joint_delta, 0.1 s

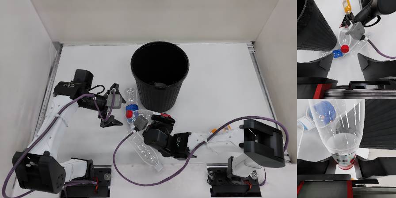R joints 77 90 46 1 52 -20, 214 -10 105, 86 25 -44, 51 -42 76, 53. L joints -9 71 64 -70 59 82, 204 146 206, -1 -87 -49, -99 8 -12, 89. Camera -160 38 944, 50 1 -87, 0 -100 -1

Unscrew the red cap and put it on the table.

R500500500500500500459 L457469438608473493500
